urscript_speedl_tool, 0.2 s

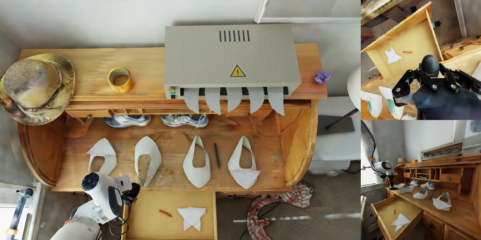R -272 1220 57, 20 97 -11, -89 23 40, 60. Camera 1435, -2 94 34, 100 2 0

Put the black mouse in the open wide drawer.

speedl(in_tool([0.067, -0.060, 0.106, -0.11, 0.00, 0.60]), a=5)
rq_move(200)
